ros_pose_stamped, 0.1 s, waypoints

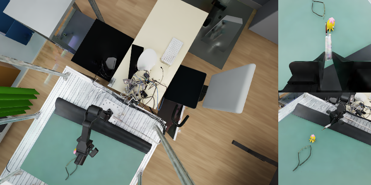R 125 -258 136, 4 -53 -85, -99 -12 2, 14. Camera 42 332 969, -4 3 -100, 58 81 0
pose: {position: {x: 0.1248, y: -0.2580, z: 0.1359}, orientation: {x: 0.720, y: -0.636, z: 0.200, w: 0.191}}
gripper: {position: 0.0144}

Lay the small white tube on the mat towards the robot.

pose: {position: {x: 0.0981, y: -0.2882, z: 0.1185}, orientation: {x: 0.671, y: -0.685, z: 0.194, w: 0.205}}
gripper: {position: 0.0000}
